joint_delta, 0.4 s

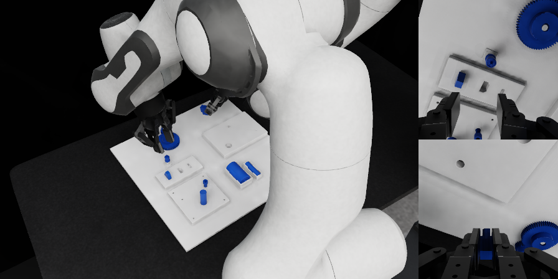R joints 32 25 -1 -127 1 179 131, 565 80 103, 39 23 -89, -54 84 -3, 11. L joints -12 16 15 -126 -15 130 -58, 512 248 112, -16 -13 -98, 44 -89 4, 34. Camera -178 507 884, 60 -34 -73, -51 -86 -2

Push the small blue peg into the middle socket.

R425468611527498373383489 L501503506550460440390499
